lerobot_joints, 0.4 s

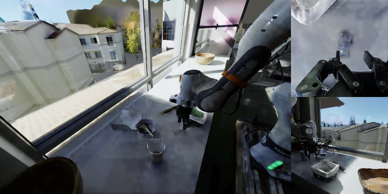R joints 57 2 -46 -151 3 154 -41, 420 78 86, 0 1 -100, -75 66 1, 56. Camera 322 564 615, 50 -66 -56, -82 -57 -6
{"j1.pos": 56.6, "j2.pos": 2.3, "j3.pos": -46.1, "j4.pos": -151.4, "j5.pos": 2.8, "j6.pos": 154.2, "j7.pos": -41.0, "grip.pos": 64}

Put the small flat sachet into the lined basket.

{"j1.pos": 56.8, "j2.pos": 5.4, "j3.pos": -45.1, "j4.pos": -150.8, "j5.pos": 6.5, "j6.pos": 155.5, "j7.pos": -45.0, "grip.pos": 63}
